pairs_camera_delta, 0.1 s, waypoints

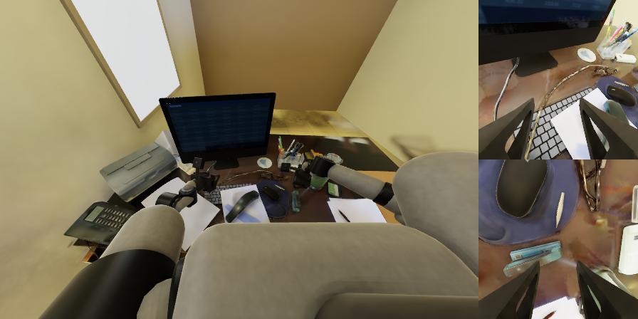R 292 121 684, -6 59 81, 41 -73 56, 48. L -125 77 639, 41 -25 88, 91 12 -39, 57. Base. Camera 678, 1 -70 -72

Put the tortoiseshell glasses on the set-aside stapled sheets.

R: position x=-53 y=-51 z=+39 rotation rx=+0.2 ry=-6.1 rz=-7.3 grip=+10 | L: position x=+1 y=+0 z=+0 rotation rx=+0.6 ry=+0.7 rz=-0.3 grip=+1
